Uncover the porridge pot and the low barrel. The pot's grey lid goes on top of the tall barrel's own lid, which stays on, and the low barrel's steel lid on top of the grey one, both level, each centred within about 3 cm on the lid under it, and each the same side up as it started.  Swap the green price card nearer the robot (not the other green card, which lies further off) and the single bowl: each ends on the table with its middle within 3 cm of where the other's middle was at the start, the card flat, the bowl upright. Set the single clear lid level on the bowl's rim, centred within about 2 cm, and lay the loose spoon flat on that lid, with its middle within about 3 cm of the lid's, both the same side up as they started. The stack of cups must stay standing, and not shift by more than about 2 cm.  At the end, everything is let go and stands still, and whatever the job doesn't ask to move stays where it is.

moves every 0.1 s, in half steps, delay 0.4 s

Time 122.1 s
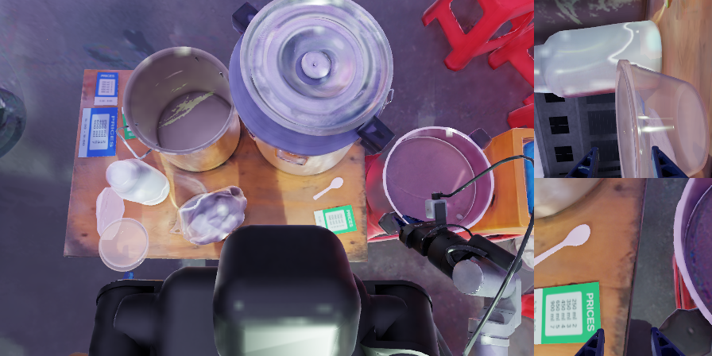C580 R585751269470578555595528514030e592685170 L401771231516510598499599490035e421709178

hold
hold
L504500502500502502500e500502500
L513502509500508506500e498500500
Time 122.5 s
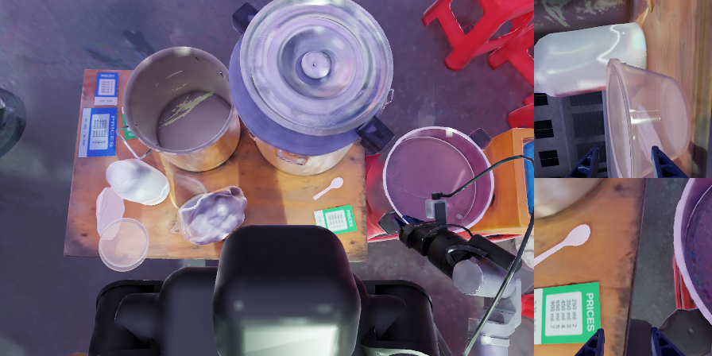C580 R585751269470578555595528514030e592685170 L402770226516516597497599484035e423705171

L525502520501518512500e494498500
L542502529501530518500e492496499
L553502534504538526500e490494499
L565502538506546532500e486492497
L577502537508552536500e486490495
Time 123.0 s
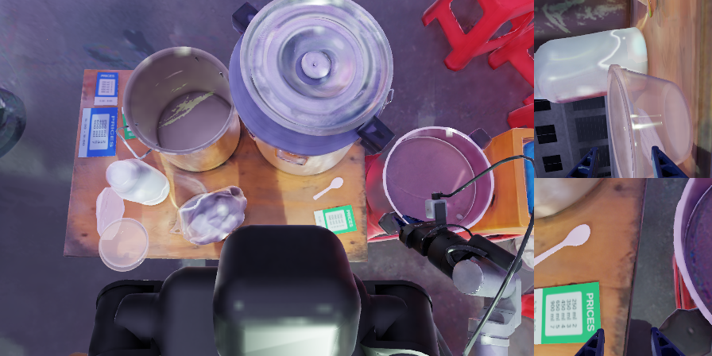C580 R585751269470578555595528514030e592685170 L403770227519516597494599485035e423704171

L584500532513558541500e486488495
L590500524517562547500e484488495
L591500518524566550500e482486495
L591498510530568552500e482486495
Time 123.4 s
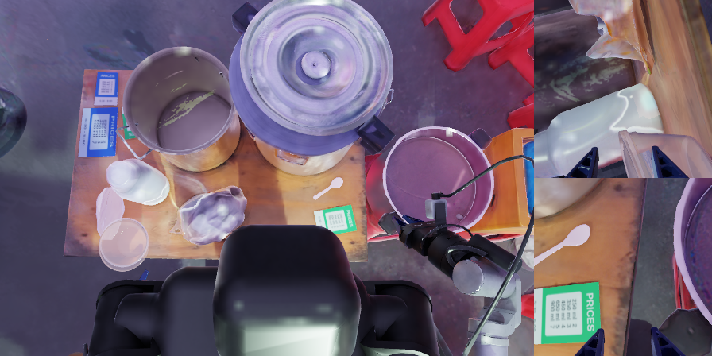C580 R585751269470578555595528514030e592685170 L415771234543520588471595492035e421703171

L587498506536568554500e480486497
L580496502542568553500e482486497
L574492501546568551500e480486497
L568490503552568551500e480486497
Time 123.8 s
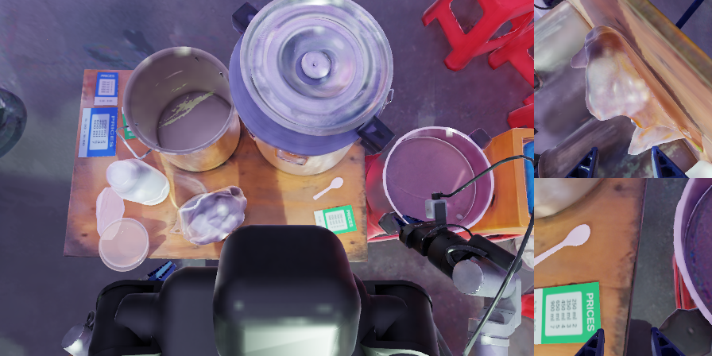C580 R585751269470578555595528514030e592685170 L436772238572532562441574531035e417700170

L562486504553564546500e482486497
L555480508555560542500e484486497
L549476511557556538500e484486497
L545470515556552534500e484486499
